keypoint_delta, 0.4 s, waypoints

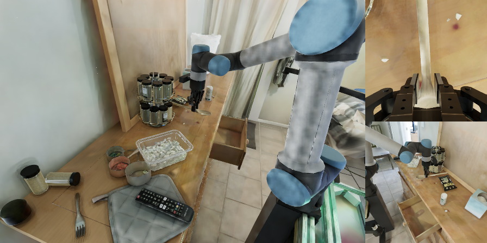R 89 428 819, 0 100 -1, 57 0 82, 19. Camera 806, 3 54 84, 100 -6 0

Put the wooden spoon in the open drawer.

R528450506506500518488500482
